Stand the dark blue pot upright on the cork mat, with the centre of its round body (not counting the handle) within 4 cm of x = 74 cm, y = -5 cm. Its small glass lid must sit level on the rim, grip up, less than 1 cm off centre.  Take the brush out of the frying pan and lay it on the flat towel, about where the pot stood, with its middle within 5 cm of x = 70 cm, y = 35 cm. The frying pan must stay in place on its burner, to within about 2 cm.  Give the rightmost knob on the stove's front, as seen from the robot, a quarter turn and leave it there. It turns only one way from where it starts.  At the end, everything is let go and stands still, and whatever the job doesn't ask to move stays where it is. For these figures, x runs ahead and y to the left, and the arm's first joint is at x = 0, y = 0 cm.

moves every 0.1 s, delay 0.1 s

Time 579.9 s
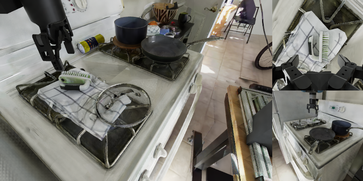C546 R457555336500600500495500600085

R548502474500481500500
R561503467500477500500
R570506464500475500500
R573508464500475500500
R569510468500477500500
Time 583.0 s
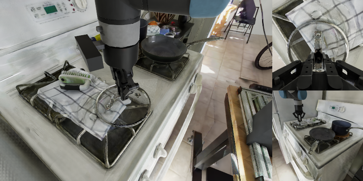C546 R498568317500600501452499587015

hold
hold
R501480499
R501459499
R500441499
R499440500
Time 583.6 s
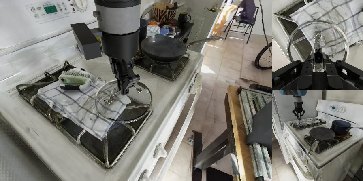C546 R499557317500600500452500587015

R499439500
R499438500
R499459500
R499480500
R500497500
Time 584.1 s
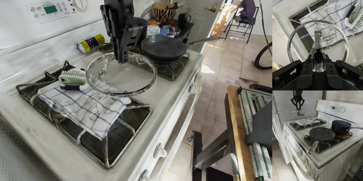C546 R498537317501600500452500587015

R500497500
R500498500
hold
hold
R495499513500502500490
R485497551500507500490
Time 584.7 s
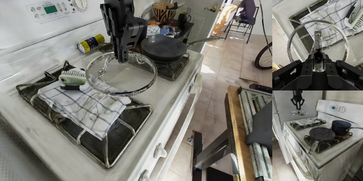C546 R498537317500600501452500588015

R476497605500514500490
R477498656500520500490
R488501614500515500490
R501503629499516500490
R516506646499518500490
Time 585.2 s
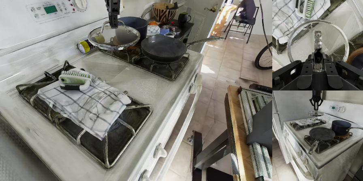C546 R489535364500600501472499596015

R516505632499516500490
R528508616500515499490
R533508600499513499490
R536508604499513500490
R520506549499506500490
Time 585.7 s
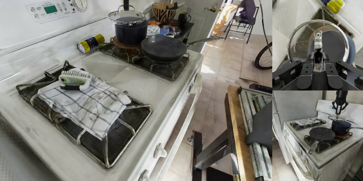C546 R499537423500600500497500600015

R507505513
R501504501
R501504501
R500503501
R500503501
R500502501
hold
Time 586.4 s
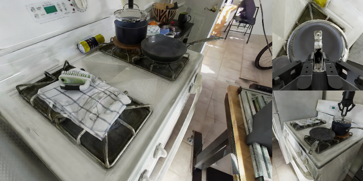C546 R501538426500600500498500600015

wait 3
R500507500
R501512500
R501517500
R501513500
R500510499
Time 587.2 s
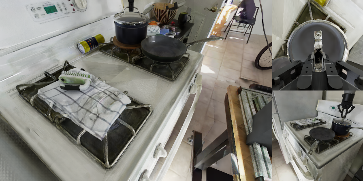C546 R501542426500600500498500600015

R500507499
R500507499
R500507500
R500505499500500500524
R500503499500500500524
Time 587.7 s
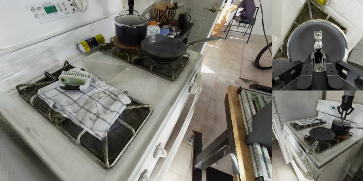C546 R501544426500600500498500600015

R500501499500500500524
R500500499500500500515
hold
hold
hold
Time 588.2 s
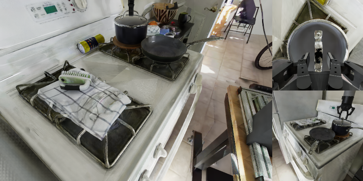C546 R501545426500600500498500600038

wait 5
R500476500
R500452500
R500456500
R500480500
hold
hold
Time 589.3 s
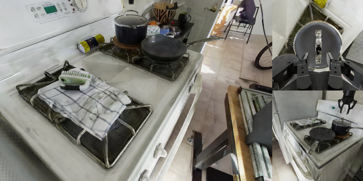C546 R501533426500600500498500600038

hold
R501499500
R505499500500498500500
R510498500500495500500
R516498500500492501500
R522498499500491501500
R527498498500489501500
R532498497501487501500
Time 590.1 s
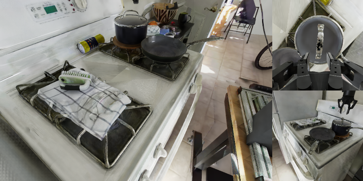C546 R508532425499600500487500599038

R536499496501485501500
R540500493501483501500
R543501491501482501500
R546502488501480502500
R548504485501480502500
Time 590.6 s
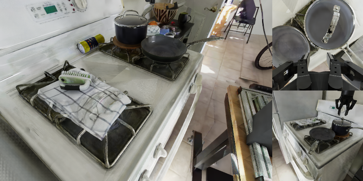C546 R526532422497600501461498592038

R550506481501478502500
R550508478502478501500
R551510476502477501500
R550513473503477501500
R550515470503476502500
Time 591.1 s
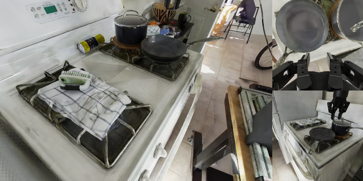C546 R548536412495600502432495573038

R548518467503476501500
R547519466503477501500
R544522464503477500500
R542523463503478501500
R539525462503478500500
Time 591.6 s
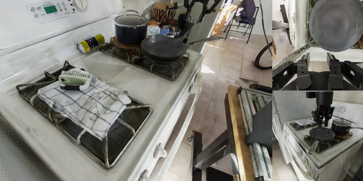C546 R569545397492600504410491543038

R536525462503479501500
R532526463503479500500
R529526464503481500500
R526526466503482500500
R523525469503484500500
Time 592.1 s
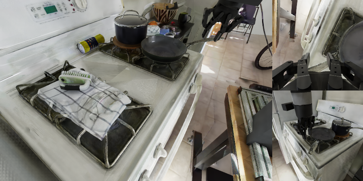C546 R584556380490599506401489512038

R519523472503485500500
R516521475503487499500
R513518478502489500500
R510515483501492500500
R508511488501494500500
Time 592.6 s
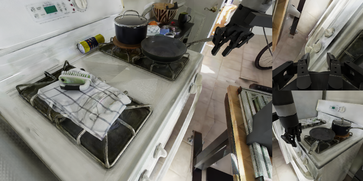C546 R591565370488599507401489492038

R505507493501496499500
R503503497
hold
hold
hold
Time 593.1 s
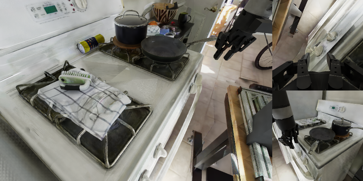C546 R592566368489599508401490488038

hold
R500502501
R500506504500496500500
R499511509501490500500
R499516513502484500500
R499520516503480500500
R500524517504477499500
R500526517504475499500
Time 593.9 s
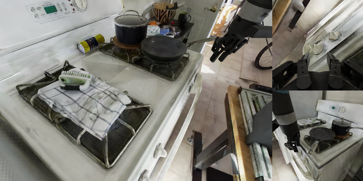C546 R592573374487599509407491465038

R500528516505474499500
R501528515505473499500
R501528513505474499500
R501526511504475499500
R501524509504478499500
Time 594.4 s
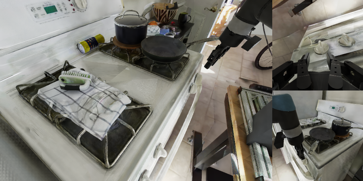C546 R592585380484598511429496430038

R502520506504481499500
R502515504503486500500
R501509502502491500500
R500504501500496500500
hold
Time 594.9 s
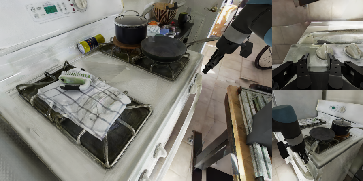C546 R592591382483598512445500417038

hold
hold
hold
R500504502500500500461
R499508503501500500461
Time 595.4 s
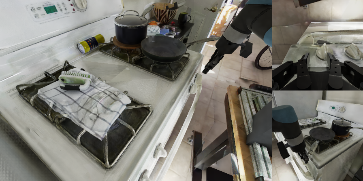C546 R592592382483598511445500417038

R499510503501500500463
R500510502500500500478
R501511501500500500493
R501508501
R500508501
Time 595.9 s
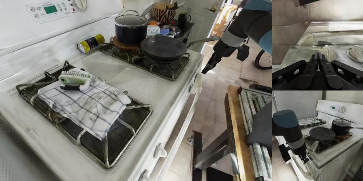C546 R592596383483598512445501417001

R500508501
R500507500
R501506499
R501505499
R500506498
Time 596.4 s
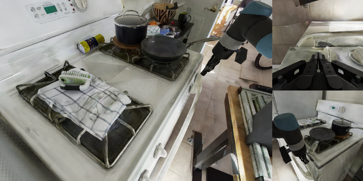C546 R592599383483598512445501417001

R498503496
R497500495
R497498495
R497497495
R497497494
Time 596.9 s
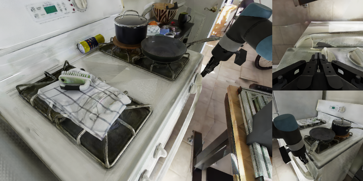C546 R591599382483598512445501417001

R497497494
R497497494
R496498494
R496498494
R496499494
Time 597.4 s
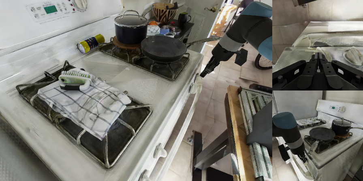C546 R590598380483598512445501417001

R497499494
R496500493
R496500494
R496501494
R497501495
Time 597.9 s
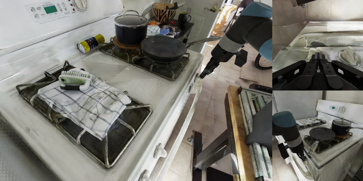C546 R588598377483598512445501417001

R498501496
R498501496
R498502496
R498502496
R498502497
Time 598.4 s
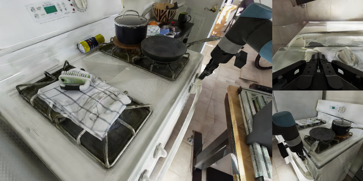C546 R587598376483598512445501417001

R498501497
R498501497
R498501497
R498502497
R498502497
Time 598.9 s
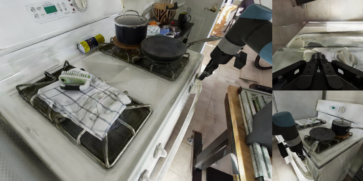C546 R587599375483598512445501417001

R498502497
R498501497
R499502496
R499502496
R499502497
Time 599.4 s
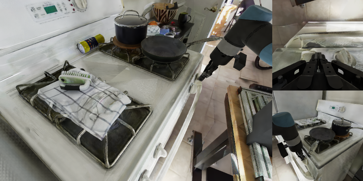C546 R587599374483598512445501417001

R499502497
R499502497
R500501498
hold
hold
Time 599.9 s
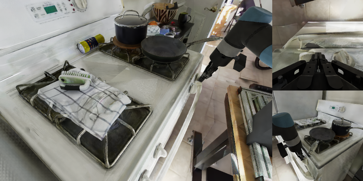C546 R586600373483598512445501417001

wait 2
R504494496
R508487494
R512474491500501500540
R513466491500501500540
R512457492500500501540
R510455494500500501540
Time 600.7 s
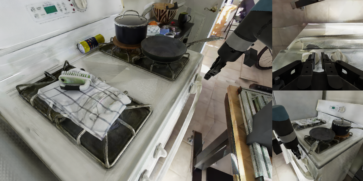C546 R591589370483598512444500417026

R505470498500500501540
R502486500501500500540
R500499501500500500535
R500499501501500500523
R500500501500500500511
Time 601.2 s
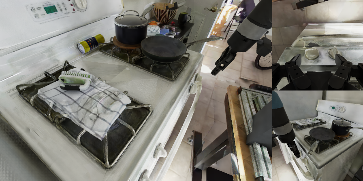C546 R593581369483598511444500417085

hold
hold
hold
hold
hold
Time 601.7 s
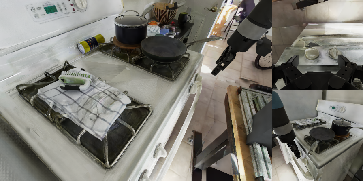C546 R593581369483598512444500417085

hold
hold
hold
hold
hold
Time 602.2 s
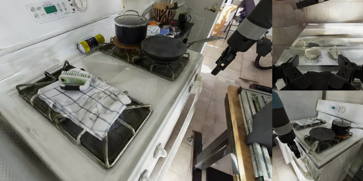C546 R593581369483598512444500417085

hold
hold
hold
hold
hold
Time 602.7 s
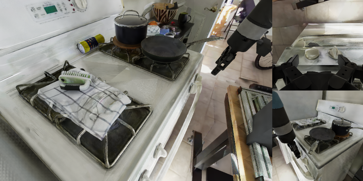C546 R593581369483598512444500417085

done
